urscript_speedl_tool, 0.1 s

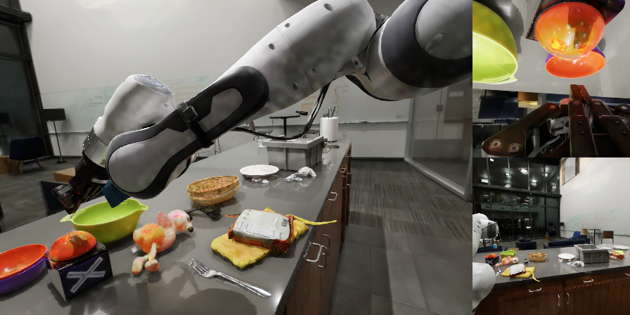R -373 192 483, -69 70 18, -28 -2 -96, 0. Camera 377, -1 21 98, 100 6 0

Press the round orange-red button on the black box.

speedl(in_tool([0.000, 0.000, 0.000, -0.02, 0.01, 0.00]), a=5)
rq_move(254)
